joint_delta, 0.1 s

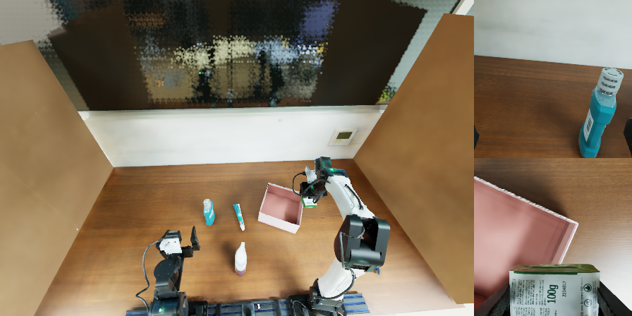R joints -10 102 86 -57 -5 -9, 401 -307 160, 32 3 -95, 2 -100 -3, 53. L joints 2 1 3 -8 2 -5, 240 250 191, 99 1 -10, 2 -99 12, 98. Camera -64 55 897, 70 -4 -71, -5 -100 1

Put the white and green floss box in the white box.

R626467456499611797489
